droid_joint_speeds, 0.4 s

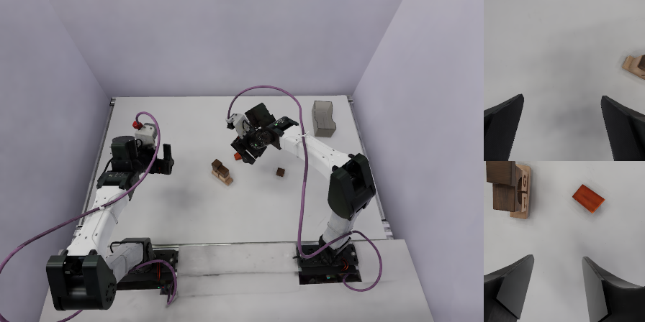R joints 35 102 85 -41 -10 -18, 339 -48 145, 32 43 -84, 82 -57 2, 55. L joints -1 59 41 -18 13 4, 310 263 168, 78 -25 -57, -25 -96 8, 91. Camera -166 18 952, 51 -4 -86, -4 -100 3

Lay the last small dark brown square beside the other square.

[-0.29, -0.12, -0.23, -0.04, -0.19, -0.40, 0.38, 0.00, 0.00, 0.00, 0.00, 0.00, 0.00, 0.00]
